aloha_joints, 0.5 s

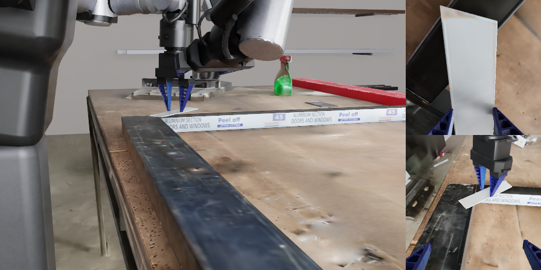R joints -92 -69 99 -104 -5 -41 -22, 320 30 187, -16 94 -29, 99 17 0, 91. L joints -46 81 -36 -117 87 90 -2, 312 289 74, 0 0 -100, 70 -71 0, 40. Camera 114 -859 249, 23 95 -21, 97 -23 0
[-0.796, 1.405, -0.627, -2.039, 1.510, 1.566, -0.030, 0.38, -1.605, -1.196, 1.723, -1.820, -0.089, -0.709, -0.386, 0.88]

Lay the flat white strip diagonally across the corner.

[-0.791, 1.363, -0.658, -2.039, 1.468, 1.559, -0.088, 0.54, -1.605, -1.196, 1.723, -1.820, -0.089, -0.709, -0.386, 0.87]
